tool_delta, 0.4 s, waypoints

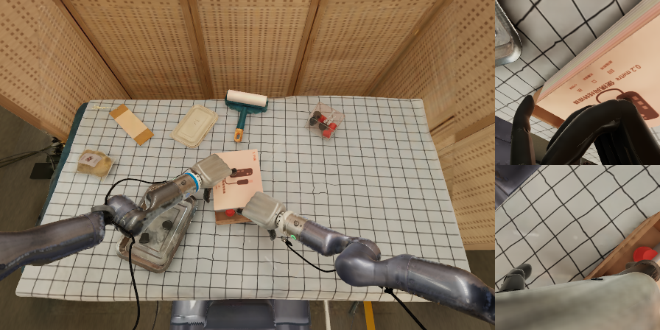R 32 685 84, -12 94 -32, -77 11 62, 106, tips -3 66 143, -4 161 140, -23 81 103, -33 82 79, -50 83 72. L -88 687 202, 27 90 -33, 62 10 77, 103, tips 23 64 141, 30 156 143, 35 78 87, 45 82 70, 57 85 57. Camera 748, 0 93 37, 100 0 0

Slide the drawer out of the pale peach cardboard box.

R498499515501502501500 L500498503501500500501t500500500i500500500
